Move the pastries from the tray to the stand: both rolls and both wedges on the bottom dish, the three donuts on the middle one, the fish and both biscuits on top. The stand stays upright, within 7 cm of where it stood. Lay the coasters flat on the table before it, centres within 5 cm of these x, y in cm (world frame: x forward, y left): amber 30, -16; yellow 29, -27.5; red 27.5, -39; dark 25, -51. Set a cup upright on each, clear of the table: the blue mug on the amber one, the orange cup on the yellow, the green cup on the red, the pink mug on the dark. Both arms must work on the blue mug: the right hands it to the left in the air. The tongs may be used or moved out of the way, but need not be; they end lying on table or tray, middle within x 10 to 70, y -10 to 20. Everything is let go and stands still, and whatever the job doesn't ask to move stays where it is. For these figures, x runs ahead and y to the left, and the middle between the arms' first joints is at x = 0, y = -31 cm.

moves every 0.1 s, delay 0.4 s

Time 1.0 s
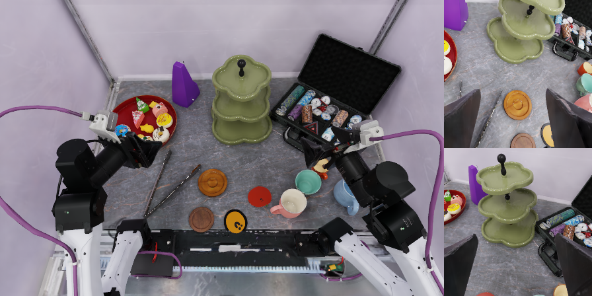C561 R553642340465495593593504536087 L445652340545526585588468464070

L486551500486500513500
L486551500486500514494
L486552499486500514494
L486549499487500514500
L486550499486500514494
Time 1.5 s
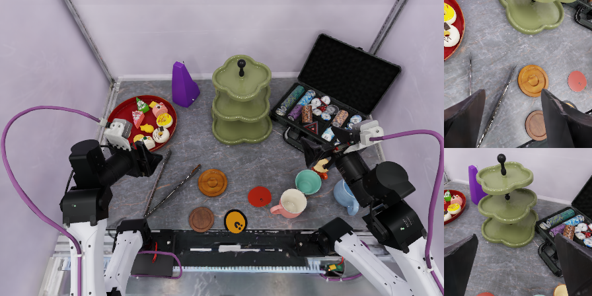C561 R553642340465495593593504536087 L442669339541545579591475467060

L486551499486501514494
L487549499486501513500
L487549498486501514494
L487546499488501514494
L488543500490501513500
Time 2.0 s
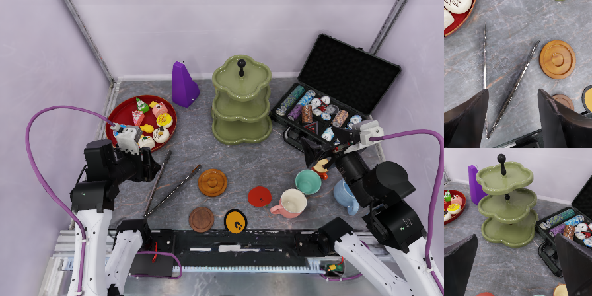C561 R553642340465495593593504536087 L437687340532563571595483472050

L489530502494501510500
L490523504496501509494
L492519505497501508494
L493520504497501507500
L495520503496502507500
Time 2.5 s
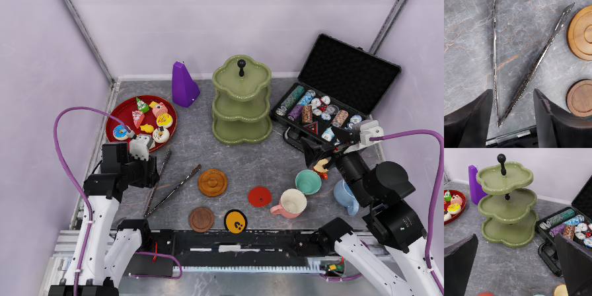C561 R553642340465495593593504536087 L433704338522579557596490475043

L495517503497502506500
L496514503498502505500
L496513503499501505500
L497512502499501504500
L497512502499502504500
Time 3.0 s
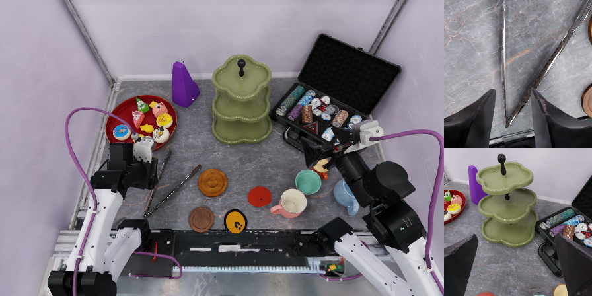C561 R553642340465495593593504536087 L431710338517584552597496476038

L498511502498502503500
L498508501499502503500
L499506501
L499504501
L500504501
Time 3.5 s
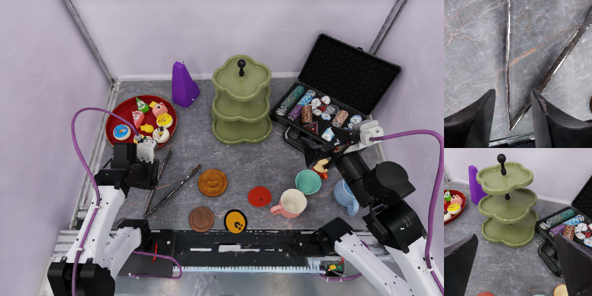C561 R553642340465495593593504536087 L430714338514585550597498476038

L500503501
L500503500
L500503500
L500502500
hold
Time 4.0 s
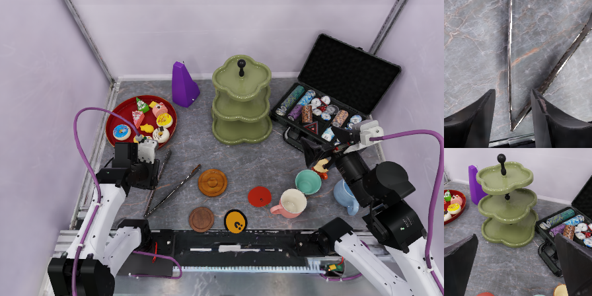C561 R553642340465495593593504536087 L430715339513586549597499476038

hold
hold
hold
hold
L498515502
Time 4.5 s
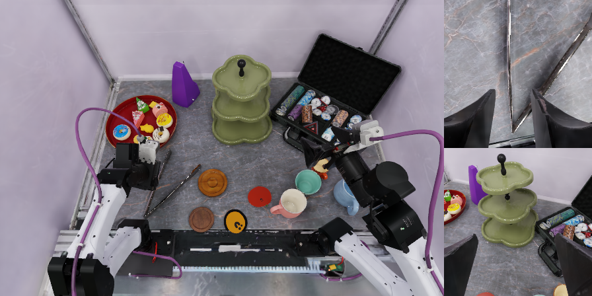C561 R553642340465495593593504536087 L430716339513586549597500474038

L496529505
L496528505
L497528508
L498523515503498499500
L499522514504498499500
L499518513504498499500
L499510513505498499500
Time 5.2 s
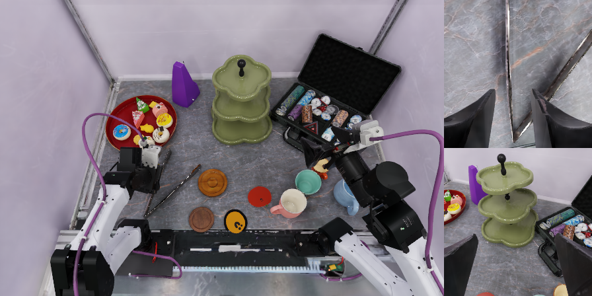C561 R553642340465495593593504536087 L429725338513588546596500473038

L499506511504498499500
L499502509503498499500
L499501505
L499500503
hold
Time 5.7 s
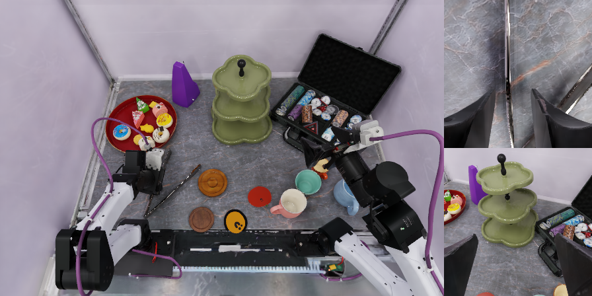C561 R553642340465495593593504536087 L430732340513588547596500473038

L499501500500498499462
L499501500500498499462
L499501499499498499475
hold
hold
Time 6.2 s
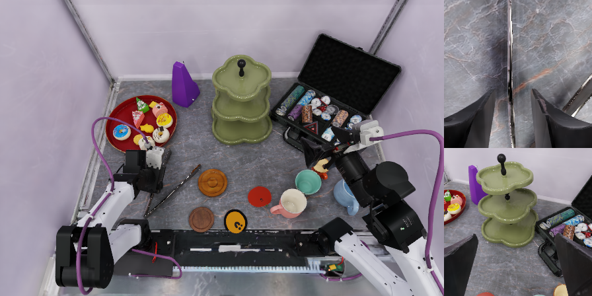C561 R553642340465495593593504536087 L430732342513586549596501473025

hold
L500480499
L500459499
L500459499
L501466501
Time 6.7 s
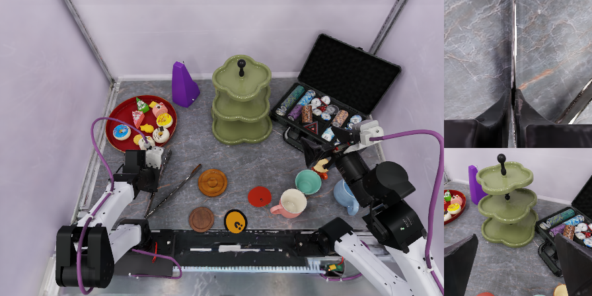C561 R553642340465495593593504536087 L429732343513586549597501474003

L501485497
L501496493
L501495497
L501493500
L501493502
L501492504
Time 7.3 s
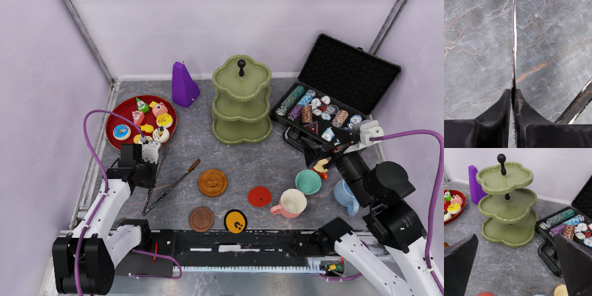C561 R553642340465495593593504536087 L429724342512587548597500475003

L501493505503501500497
L501495504
L500498502
hold
hold
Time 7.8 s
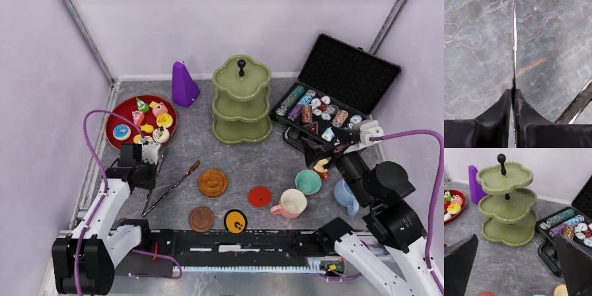C561 R553642340465495593593504536087 L429723341512587547597500475003

hold
L491500496500508500497
L482500491500515500497
L474501487500521500497
L474501484500527500497
L481505484500530500497
L486510485500531499497
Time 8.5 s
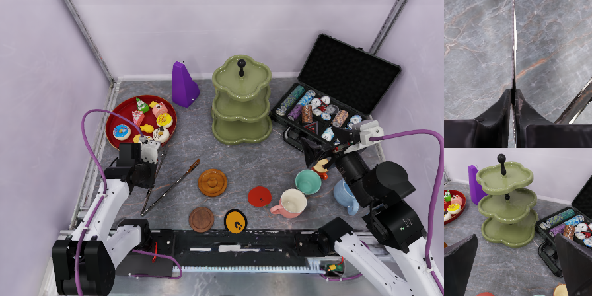C561 R553642340465495593593504536087 L428722342513587548596500474003

L496511488500525498497
L503514491500519497497
L508515495500514497497
L509517496500510497497
L508520495499507496497
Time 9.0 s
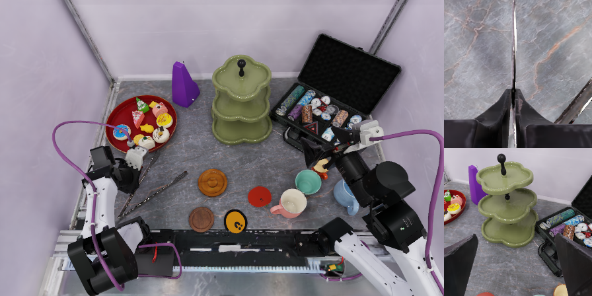C561 R553642340465495593593504536087 L415723338520587545590503456003

L508521494499504496497
L508519494499503496497
L507518495499502496497
L507515495499502496497
L508515494499502496497
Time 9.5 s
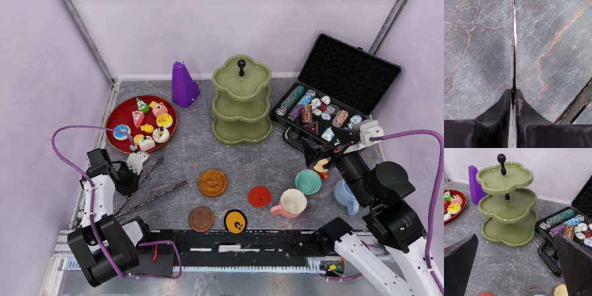C561 R553642340465495593593504536087 L414726337525587542583503444003

L508515494499502496497
L508514493498501496497
L508512494498501496497
L508510494498501496497
L508510493498501496497
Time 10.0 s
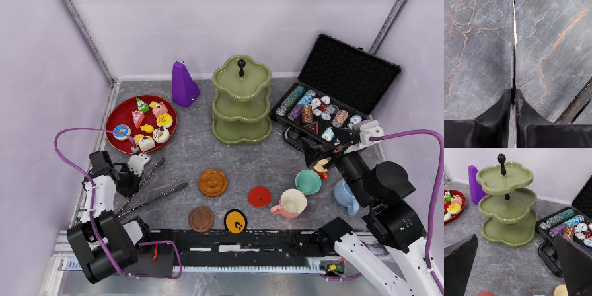C561 R553642340465495593593504536087 L414729338525587543582504443003

L508510492498501496497
L509511492497501496497
L508509492497501496497
L505505496499501497497
L502502498
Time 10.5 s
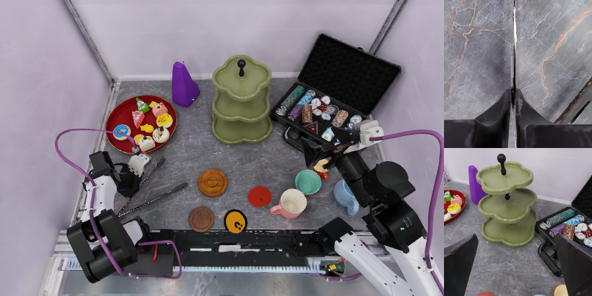C561 R553642340465495593593504536087 L414730338525587543582504443003

hold
hold
hold
hold
L500500499499500500527
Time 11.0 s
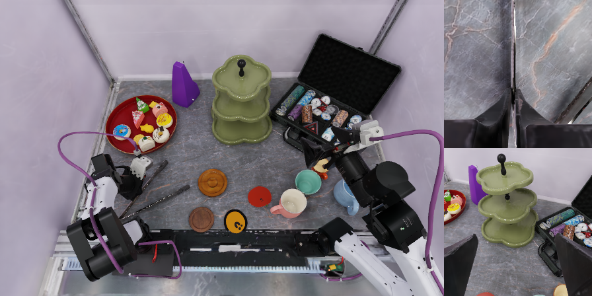C561 R553642340465495593593504536087 L416732336529586541582500443003

L500500499499500500527
L500500499499500500524
hold
hold
hold
hold
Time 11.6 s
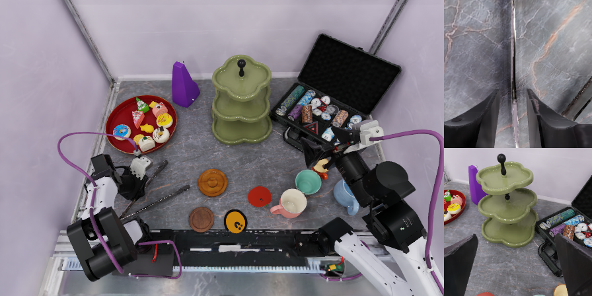C561 R553642340465495593593504536087 L416732336529586541582500442028

L500481501500499500500
L501461503501498500500
L502454516505492501505
L504455528509486501505
L509473533509480500509
L508484537509475500506
L502485548513470501509
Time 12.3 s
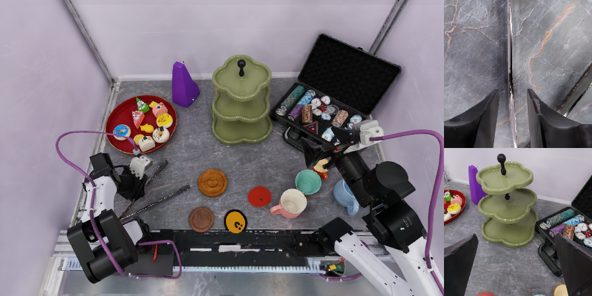C561 R553642340465495593593504536087 L416728336529586542582500443030

L499484553516467502505
L497485557518466502509
L497486559518465502506
L496485561519466501509
L496482563520466501505
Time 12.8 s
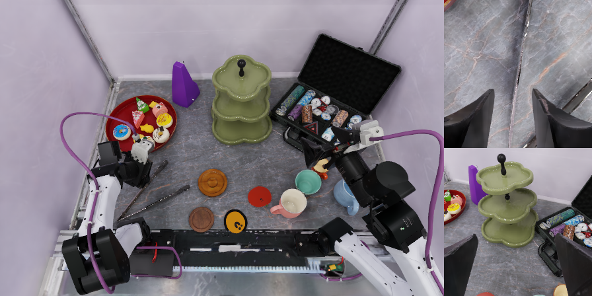C561 R553642340465495593593504536087 L421719347521582554590504458042

L494479553519472501500
L494474556521473502506
L495468561523473502506
L497468559522476502500
L498469561522476501505
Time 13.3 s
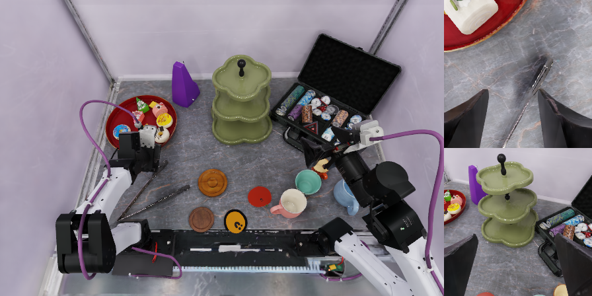C561 R553642340465495593593504536087 L425721362503577564599508486053

L497469561522475501505
L498469558521476501500
L499469560521476501506
L499468559522476501505
L499469558521476501500
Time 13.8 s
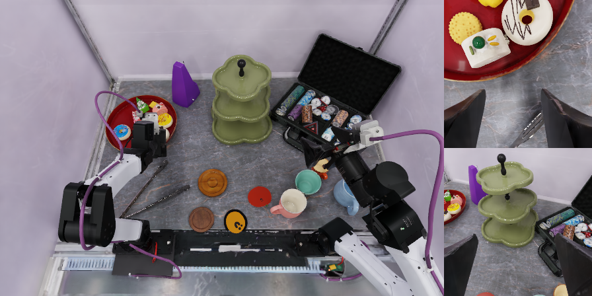C561 R553642340465495593593504536087 L426719378484568571599511512063

L500470558521476501506
L500471556521476501506
L499471553520477501500
L498473540518481501500
L497474533516483501505
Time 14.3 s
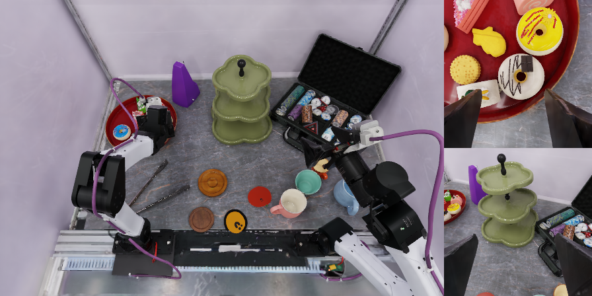C561 R553642340465495593593504536087 L428717394470560574595510530069

L498475528515484501505
L499476529514485501500
L500479525513487501500
L499482519511488501500
L499484515509489501500
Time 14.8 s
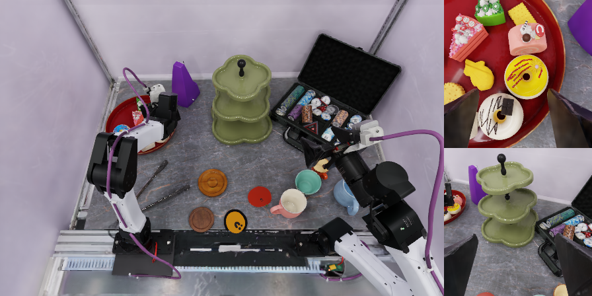C561 R553642340465495593593504536087 L429714409455551574587506548078

L499483515509490501500
L500483515509490501500
L500484513508490502500
L500485512508491502500
L500486509507492502500
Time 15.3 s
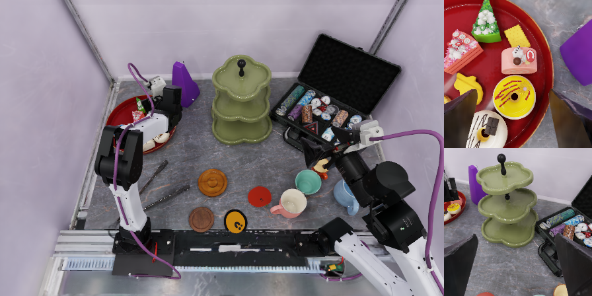C561 R553642340465495593593504536087 L429712416450547573583503556078

L499486506507493502500
L499486504506494502500
L499485504506494502500
L499486505506495501500
L500485505507495501500
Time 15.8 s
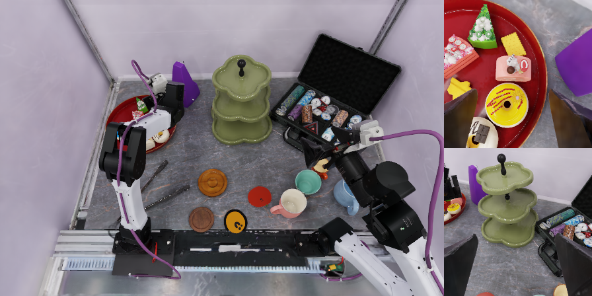C561 R553642340465495593593504536087 L429712419447545572581502559078

L500487504506495501500
L499491503505496501500
L498493503504497501500
L498497502
L499499502
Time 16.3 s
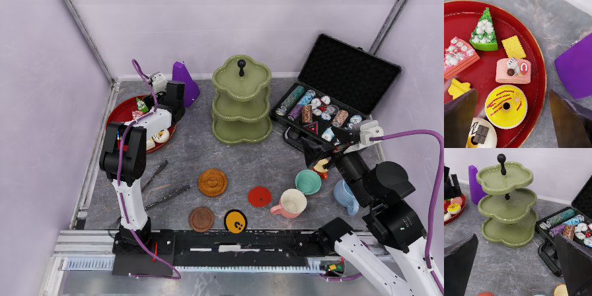C561 R553642340465495593593504536087 L430710419445543571579501561078

hold
hold
hold
hold
hold
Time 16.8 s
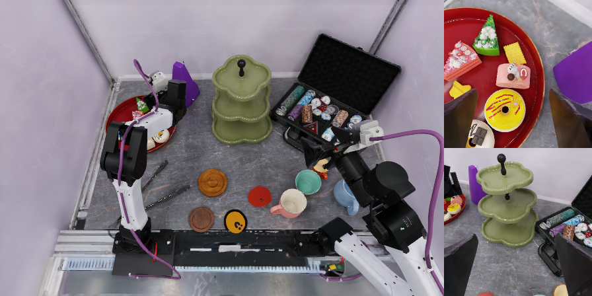C561 R553642340465495593593504536087 L429708420442540571577500563078

L494507511499504500500
L487514522499507500500
L484524527499508500500
L481531528499508500500
L485531520500506500500
L492528515501506500500
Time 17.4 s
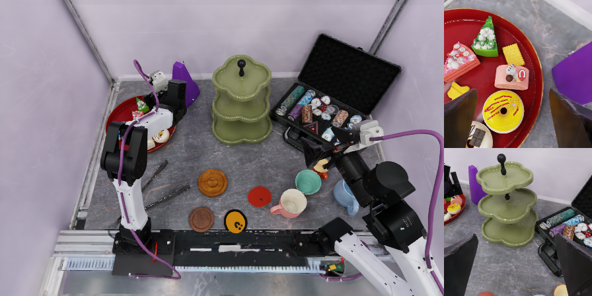C561 R553642340465495593593504536087 L429708421443539572578499563078

L498521510502505499500
L498518505501505499500
L496517500500503500500
L495518497498503500500
L495516496498502500500
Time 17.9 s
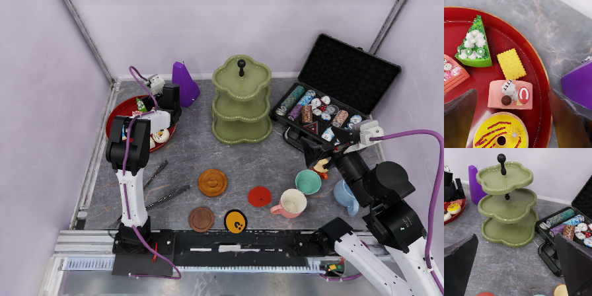C561 R553642340465495593593504536087 L424721428446540574580500559078

L495513495497502500500
L495511495497502500500
L495510495497502500500
L496510495497502500500
L496511494497502500500
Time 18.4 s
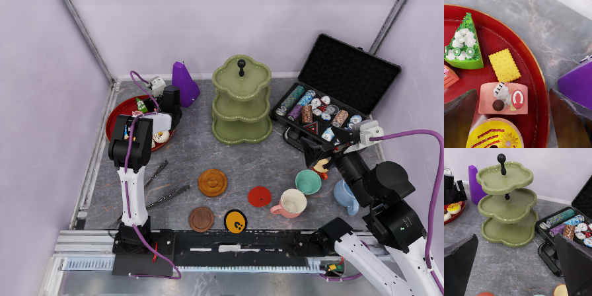C561 R553642340465495593593504536087 L424724430447538576581498558078

L496510495497502500500
L498505497
L500501500499501500462
L501499501500501500462
L501499500500500500472
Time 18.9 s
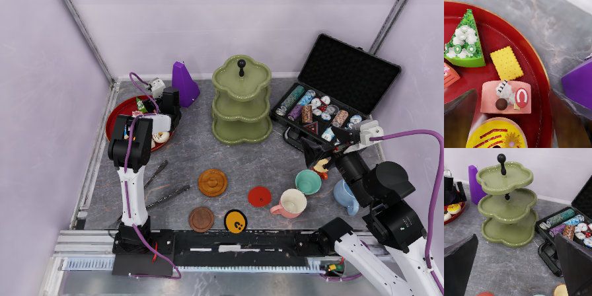C561 R553642340465495593593504536087 L423726429448540575582499557078

L501498500500500500488
L501498500500500500489
L501499500500500500489
L501482499
L502465498
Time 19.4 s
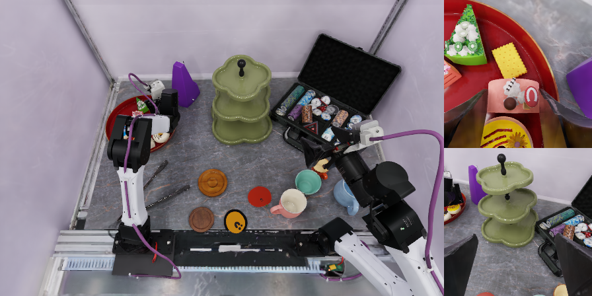C561 R553642340465495593593504536087 L423727429449541576583499556053

L504449494
L506434492
L505438497504499500490
L504453499504499500490
L504473499
L503487497
L503487498
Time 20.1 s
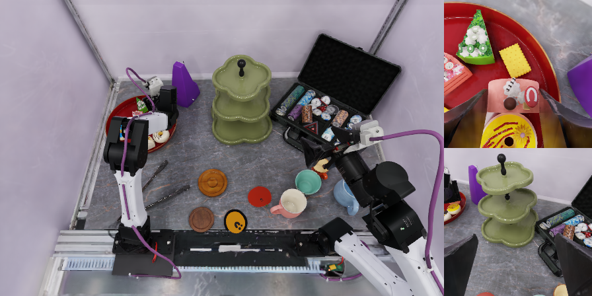C561 R553642340465495593593504536087 L422719426448542574583501556053

L504485500
L503484501503499500490
L502484502504499500490
L500486502504499499490
L499490502503499499490
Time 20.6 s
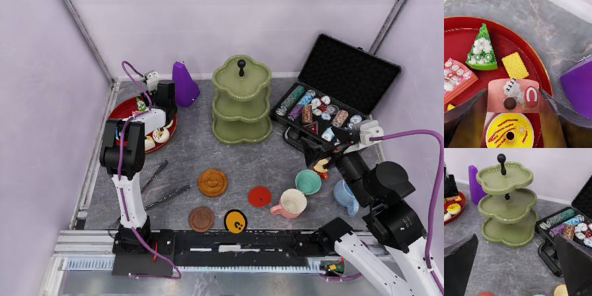C561 R553642340465495593593504536087 L423714426449543574583502556053

L499495501
hold
L499503500
L499503500
L499503500
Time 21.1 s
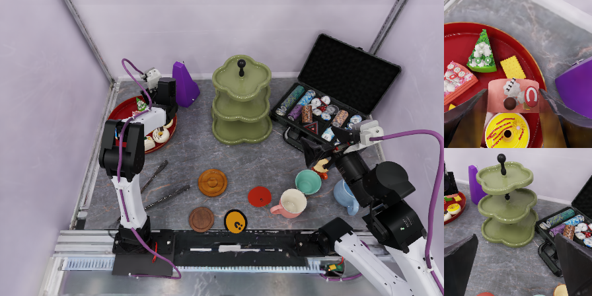C561 R553642340465495593593504536087 L424710426448540575582500557053

L499503500
L499503500
L499503500
L499502500
L500503500
L500502500
L513503491500501500490
L525505483501503501490
L536506475501504501490
L532502479502503501490
L531496481504503501490
L528494480506501500490
L532498474505502501490
L526498479504501501490
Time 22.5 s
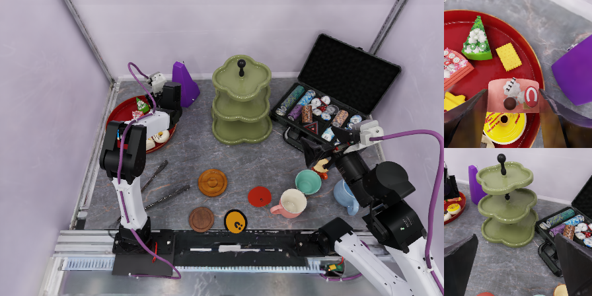C561 R553642340465495593593504536087 L430713422451541577584501554053

L529498480504502501490
L527499478504501501490
L531500473504501501490
L526500478504501501490
L527499478504501501490
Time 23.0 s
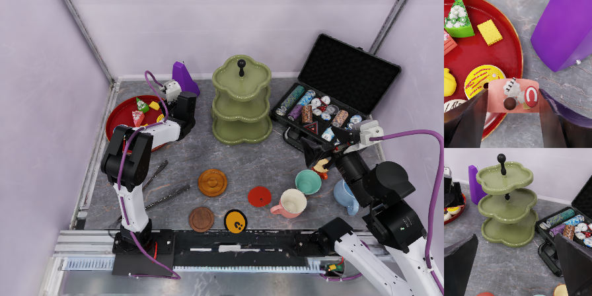C561 R553642340465495593593504536087 L444712414456538581588500548053

L525500477504500501490
L530501472504501501490
L525501477503501501490
L525501477503501501490
L523501477503500502490
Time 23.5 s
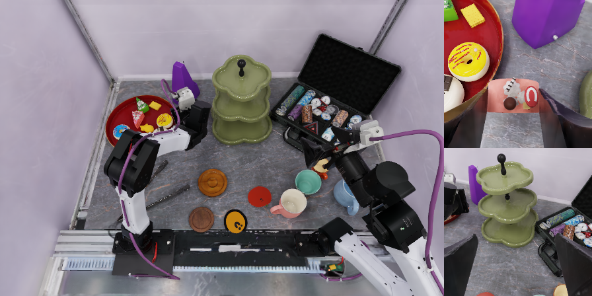C561 R553642340465495593593504536087 L454713407459536584589499545053

L528503472503501502490
L522504475502501503490
L522506474501501503490
L520507474501500504490
L526508470501500505490
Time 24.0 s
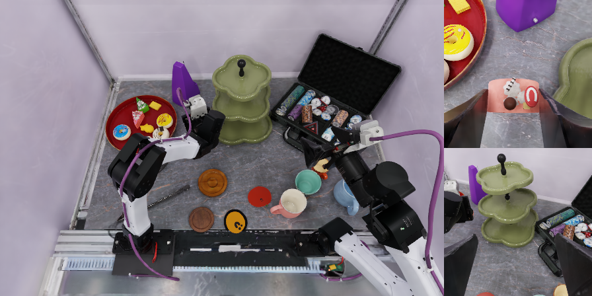C561 R553642340465495593593504536087 L468712399463532587592496540053

L521508475500500505490
L523509477500501505490
L524509480500500505490
L531511479501501506490
L525513482500500506490
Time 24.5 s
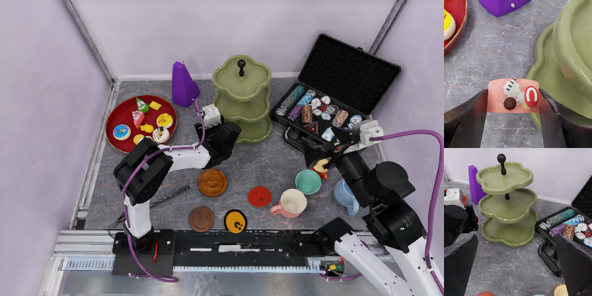C561 R553642340465495593593504536087 L480712390468529590593495535053

L526514482500501507490
L525514485500500507490
L531512485501501507490
L539512487501502507490
L540513489501502508490
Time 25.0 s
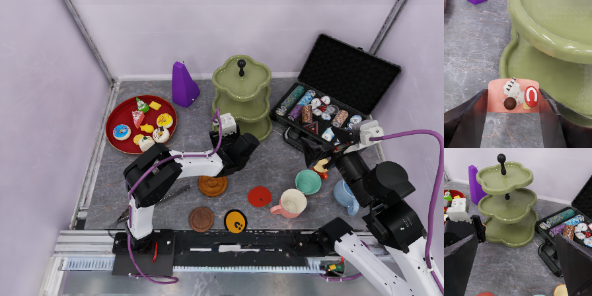C561 R553642340465495593593504536087 L494712382473527592595493530053

L531513494500501508490
L529513500500500509490
L529514505500500509490
L523513505501500509490
L523515507500501509490
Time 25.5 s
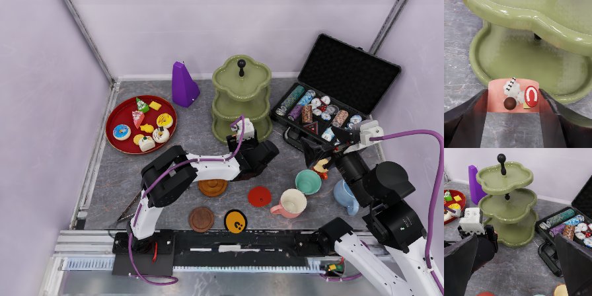C561 R553642340465495593593504536087 L508712380477525594596492526053

L522515509500501510490
L524513519501501509490
L520514525501501509490
L507517528500501509490
L499518530499500508490
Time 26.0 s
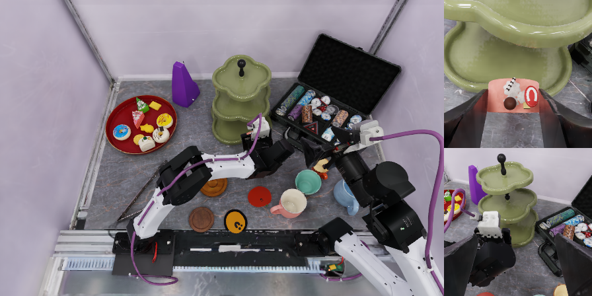C561 R553642340465495593593504536087 L520713383478523595597492524053

L494516524499500507490
L494516524498500505490
L497518519498502505490
L499519516498502504490
L501524511497502504490
